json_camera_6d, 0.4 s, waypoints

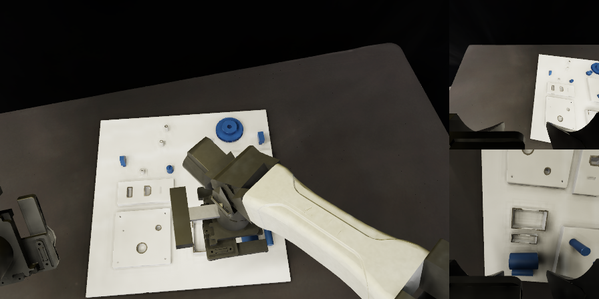R 48 141 697, -11 46 88, -17 -88 44, 74. L -288 137 542, -17 -30 94, 97 -21 11, 74. Camera 754, -1 -45 -89
{"right": {"position": [0.048, 0.141, 0.697], "rotation": [-0.979, 0.102, -0.174, -0.170, -0.882, 0.440], "gripper": 0.074}, "left": {"position": [-0.288, 0.137, 0.542], "rotation": [-0.162, -0.931, -0.326, 0.971, -0.209, 0.114], "gripper": 0.074}}

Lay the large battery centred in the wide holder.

{"right": {"position": [0.047, 0.154, 0.716], "rotation": [-0.980, 0.114, -0.165, -0.177, -0.880, 0.441], "gripper": 0.074}, "left": {"position": [-0.288, 0.137, 0.542], "rotation": [-0.163, -0.932, -0.325, 0.971, -0.209, 0.114], "gripper": 0.074}}
